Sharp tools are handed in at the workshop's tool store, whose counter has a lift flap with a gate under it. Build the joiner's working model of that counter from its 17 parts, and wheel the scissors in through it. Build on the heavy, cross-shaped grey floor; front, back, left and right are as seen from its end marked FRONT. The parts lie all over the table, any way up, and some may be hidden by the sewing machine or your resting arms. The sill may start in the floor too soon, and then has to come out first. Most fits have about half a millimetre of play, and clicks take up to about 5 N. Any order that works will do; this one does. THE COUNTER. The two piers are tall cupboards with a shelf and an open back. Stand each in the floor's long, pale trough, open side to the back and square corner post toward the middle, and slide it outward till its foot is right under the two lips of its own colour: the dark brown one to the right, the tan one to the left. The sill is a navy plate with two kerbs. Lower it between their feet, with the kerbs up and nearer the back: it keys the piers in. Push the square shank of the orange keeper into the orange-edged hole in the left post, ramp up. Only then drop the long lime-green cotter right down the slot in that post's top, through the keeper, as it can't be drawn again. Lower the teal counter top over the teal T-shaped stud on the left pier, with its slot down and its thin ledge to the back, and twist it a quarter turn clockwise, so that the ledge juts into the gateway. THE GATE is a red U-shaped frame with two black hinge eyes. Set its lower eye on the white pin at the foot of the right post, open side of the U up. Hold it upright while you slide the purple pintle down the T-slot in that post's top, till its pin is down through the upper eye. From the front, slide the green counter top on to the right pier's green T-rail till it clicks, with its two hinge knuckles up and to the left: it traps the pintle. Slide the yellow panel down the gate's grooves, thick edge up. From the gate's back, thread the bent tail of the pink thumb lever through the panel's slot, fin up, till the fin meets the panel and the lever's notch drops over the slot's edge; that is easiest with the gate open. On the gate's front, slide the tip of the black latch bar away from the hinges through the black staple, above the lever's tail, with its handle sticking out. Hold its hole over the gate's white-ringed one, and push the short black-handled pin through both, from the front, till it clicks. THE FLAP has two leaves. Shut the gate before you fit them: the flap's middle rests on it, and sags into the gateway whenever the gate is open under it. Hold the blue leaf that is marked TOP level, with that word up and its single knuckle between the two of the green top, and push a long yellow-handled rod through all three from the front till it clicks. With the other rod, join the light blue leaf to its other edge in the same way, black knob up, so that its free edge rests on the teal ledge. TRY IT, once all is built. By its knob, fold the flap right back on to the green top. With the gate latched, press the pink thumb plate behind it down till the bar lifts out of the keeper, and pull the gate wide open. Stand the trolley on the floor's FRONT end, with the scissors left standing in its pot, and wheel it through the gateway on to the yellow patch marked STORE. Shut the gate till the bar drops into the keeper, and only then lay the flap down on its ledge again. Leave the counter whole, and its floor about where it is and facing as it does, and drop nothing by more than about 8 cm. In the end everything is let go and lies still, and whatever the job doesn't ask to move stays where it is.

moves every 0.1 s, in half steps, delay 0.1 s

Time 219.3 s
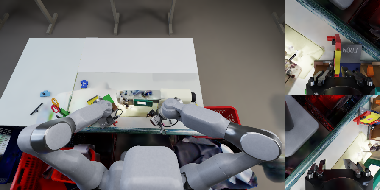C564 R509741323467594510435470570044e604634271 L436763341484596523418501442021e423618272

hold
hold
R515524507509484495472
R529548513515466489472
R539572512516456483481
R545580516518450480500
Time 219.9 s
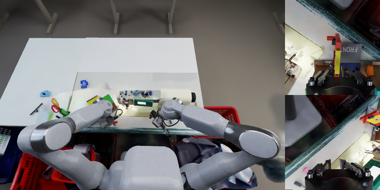C564 R513747326471595513423468555019e603635273 L436763341484596523418500442021e423618272

R545582512518448478500
R545580512516448477500
R543580510512450477500e494528544
R543580512512450477500e496534544
R541578514510450479500
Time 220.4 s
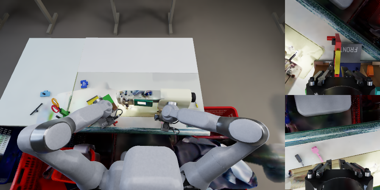C564 R525768331483597518402482507018e600640283 L435763341484596523418500442021e423618272

R543578514510450477500
R537564511508460481500
R530550505503468484500
R516526503501484492500
R504510498
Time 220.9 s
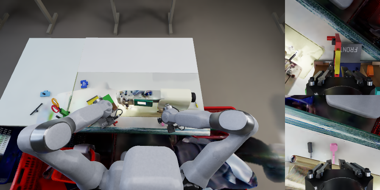C564 R534783334492597521405499470018e597645292 L435763341484596523418500442021e423618272

hold
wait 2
R500512502
R500520504
R499528506
R497530506
